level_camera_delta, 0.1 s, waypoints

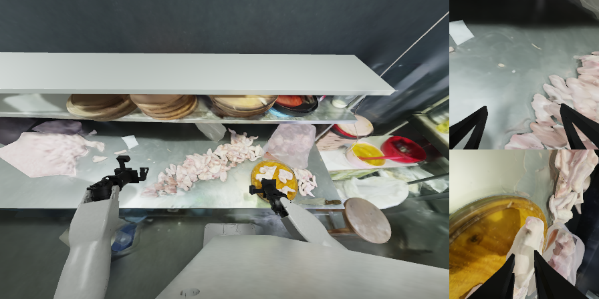R 235 721 224, -2 73 68, -5 -68 73, 22. L -460 639 261, -1 71 71, 100 1 0, 89. Base. Head 0 58. Camera 822, 1 85 52, 100 -1 0

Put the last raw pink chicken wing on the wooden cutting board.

R517531460500496497494 L500500500500499501500 B500500500
